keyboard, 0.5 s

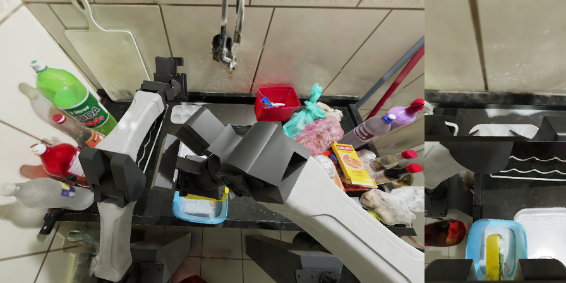R -21 406 72, -52 85 -4, 5 8 100, 10. L -141 519 482, 3 63 77, 100 -1 -3, 40. Camera 625, 0 89 45, 100 0 0

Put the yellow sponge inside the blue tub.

R> a11 f83 s5 k14 q1 x6
